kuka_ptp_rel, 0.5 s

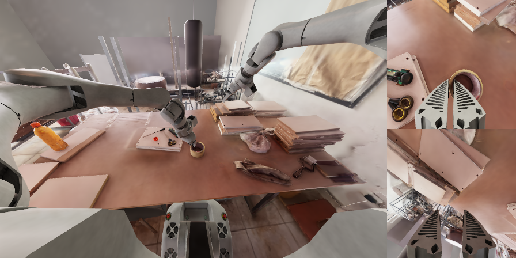R joints 50 -38 -125 -78 -86 46 -3, 628 -214 259, 61 11 -78, -56 76 -33, 74. L joints -20 43 105 -110 -125 42 43, 378 32 42, 31 -22 -93, -58 -82 0, 13. Base. Camera -107 25 566, 78 0 -63, 0 -100 0

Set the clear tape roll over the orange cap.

R: GRIP(75.1)
L: PTP_REL {A1 -0.08, A2 -0.17, A3 -0.02, A4 0.33, A5 0.08, A6 0.32, A7 -0.10}
L: GRIP(0.0)
